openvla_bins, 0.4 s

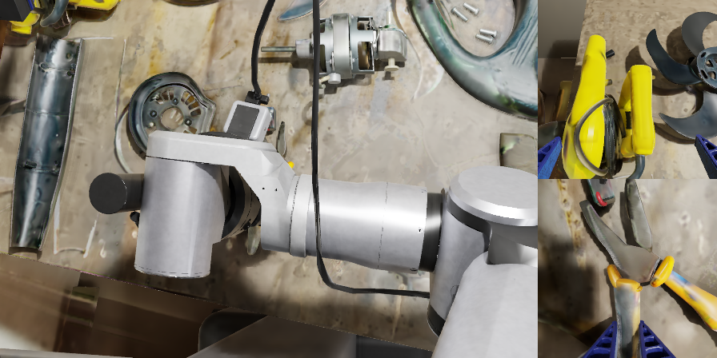R -12 20 843, 23 -6 97, 95 24 -21, 17. L -294 -233 687, 24 -73 64, 97 14 -20, 103. Camera 849, -20 -10 -97

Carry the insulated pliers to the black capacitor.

128 123 133 128 128 128 83 128 128 128 128 128 128 255
